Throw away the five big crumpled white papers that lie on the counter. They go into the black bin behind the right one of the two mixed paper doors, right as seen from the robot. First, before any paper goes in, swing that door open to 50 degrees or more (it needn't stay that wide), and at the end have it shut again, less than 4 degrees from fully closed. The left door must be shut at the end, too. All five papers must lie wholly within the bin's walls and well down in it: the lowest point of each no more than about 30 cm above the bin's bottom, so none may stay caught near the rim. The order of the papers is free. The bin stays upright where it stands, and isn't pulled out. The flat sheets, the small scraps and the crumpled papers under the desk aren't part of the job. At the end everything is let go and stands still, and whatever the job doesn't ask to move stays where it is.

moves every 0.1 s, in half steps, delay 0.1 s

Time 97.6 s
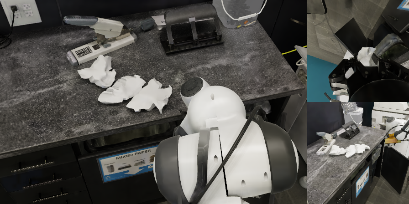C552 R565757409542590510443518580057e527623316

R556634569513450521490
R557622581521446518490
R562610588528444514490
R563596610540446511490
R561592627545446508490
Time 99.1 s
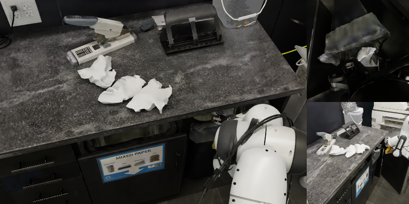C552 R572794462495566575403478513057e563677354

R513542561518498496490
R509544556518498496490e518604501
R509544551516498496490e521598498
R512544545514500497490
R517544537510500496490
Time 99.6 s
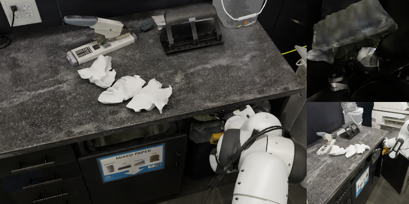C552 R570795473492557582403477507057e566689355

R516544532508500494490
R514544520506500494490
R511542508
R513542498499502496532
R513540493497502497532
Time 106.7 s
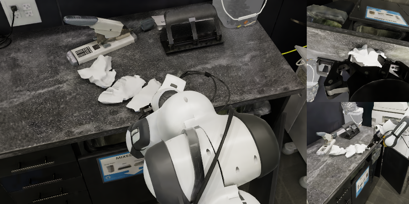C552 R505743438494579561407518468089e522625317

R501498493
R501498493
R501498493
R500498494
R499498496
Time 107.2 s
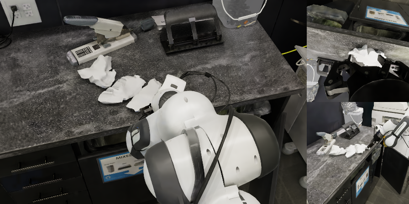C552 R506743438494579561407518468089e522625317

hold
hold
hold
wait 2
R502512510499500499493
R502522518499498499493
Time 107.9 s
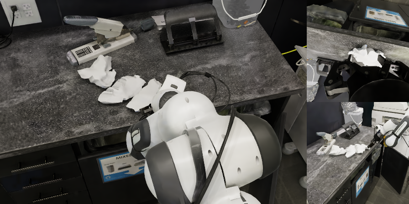C552 R505743437494579561407518468087e523625318

R502540533499498499488
R503556545500498500494
R503564557500500500488
R501568562501502501494
R496560558501502501494
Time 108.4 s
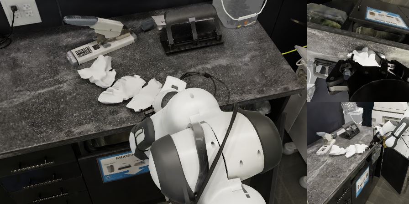C552 R506747440493580560408518465072e524627321

R492552554
R492540543
R493530535
R495524528
R496520524
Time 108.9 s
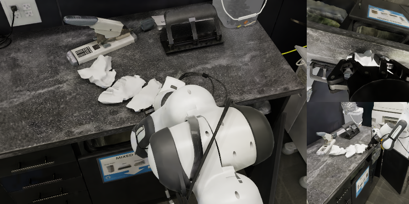C552 R506753445493579560408518464068e524632328

R496518521
R497518520
R497518520501506501460
R497518517501504501460
R499514513501504501460
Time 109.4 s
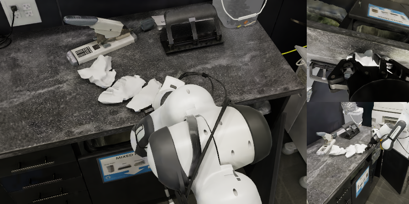C552 R505754446493579561408518465061e523633329

R500508508500502500460
R501508501499502499460
R501508496497500500460
R503508494497500500460
R503508494499500499460
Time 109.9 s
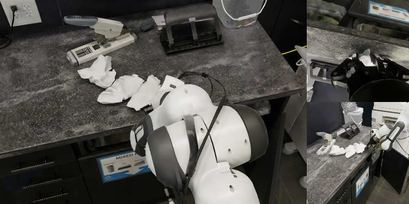C552 R505754448493578562407518467046e523634330

R503508494
R503508494
R503508494
R503508494
R503498494
R501490493
R503474491
R504458490
R503448489
R501440487
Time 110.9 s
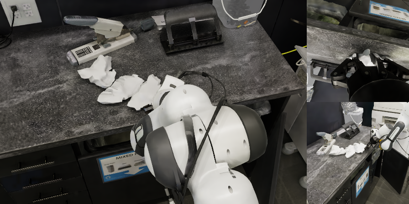C552 R506753449493578562408519467045e522634330

R498446484
R500456483
R500468480
R500476480
R500478480
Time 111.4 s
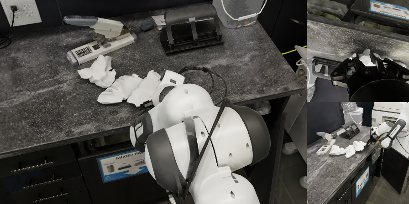C552 R505749449493578562408519467045e523632327

R500478480
R500478480
R503482483
R501490487
R503496494
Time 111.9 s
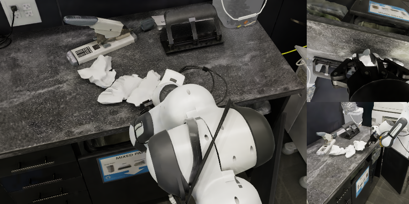C552 R505746447493579561407518467045e523630325

hold
R500504503
R500504506
R500504506
R500504506
R500504506
R500504506
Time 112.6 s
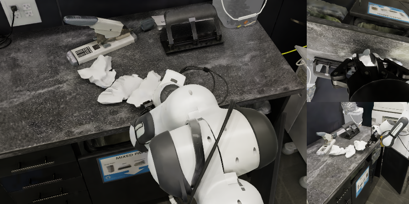C552 R505746446493579561407518466045e524629324

R500504506
R500504506
R500504506
R499502507
R499500507
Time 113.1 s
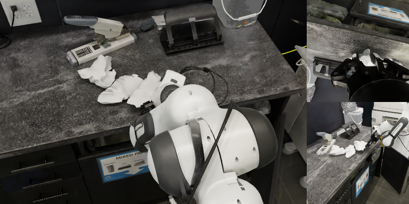C552 R506747446493579561408518466045e524629324

R497498509
R499498507
R499498504
hold
hold
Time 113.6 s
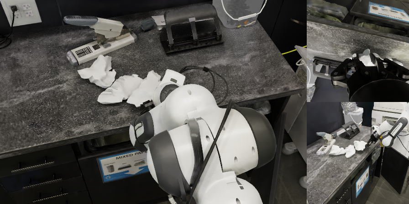C552 R506747447493579561408518466045e523629325

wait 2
R518498496501506501490
R538496493503514506490
R578494478506526508490
R607492462507536510490
R632492433509546514490
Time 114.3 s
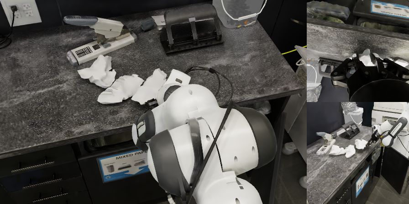C552 R512746447496577564405517474045e524629325

R643488411509552517490
R642486384506552517490
R636486367503548517490
R624494353502544516490
R616502345502540516490
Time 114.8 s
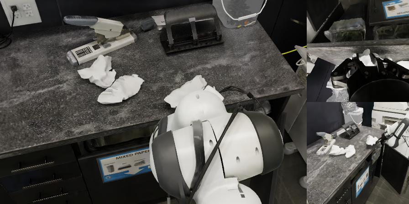C552 R541746435514573567401514505044e525627322

R603522355499536513490
R592540366496532513490
R582562396494526511490
R576580423496522510490
R566606464494516509490
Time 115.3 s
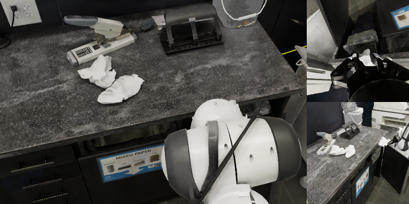C552 R564754411526575561404511527044e530627322

R561630495496514507490
R550642538497510506490
R542648574500506506490
R532640616503500506490
R526630643507496507490
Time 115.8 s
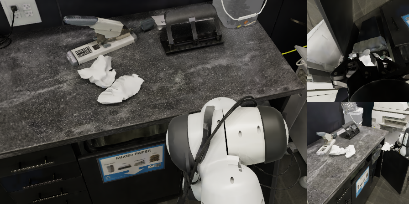C552 R575776414529577556406512532044e533641338

R516610664513492510490
R509596677517490511490
R499580675521488512490
R495570671526488514490
R489558651526490514490
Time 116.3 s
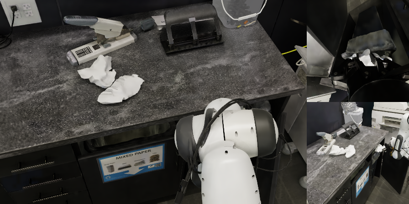C552 R577792443524572566404507527044e539664353

R486550635526490514490
R484542613524492512490
R483536598523492511490
R483530586520492511490
R482526578520492511490
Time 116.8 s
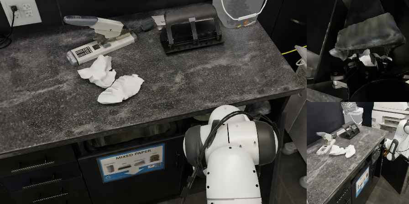C552 R576798461519564575403501523044e545681357

R485522569519492513490
R485520564517494511490
R488518558517494511490
R486518554514494511490
R485516547514494511490
